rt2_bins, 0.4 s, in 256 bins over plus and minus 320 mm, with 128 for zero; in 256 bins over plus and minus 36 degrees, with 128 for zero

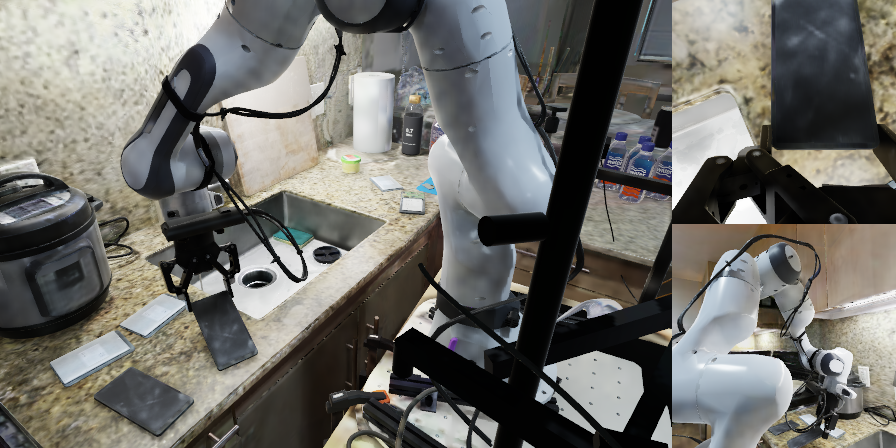R 447 158 48, -30 17 -94, 49 87 0, 75. Camera -89 639 577, 42 -78 -47, -88 -48 0

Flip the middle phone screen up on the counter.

0 134 138 122 111 93 171 81
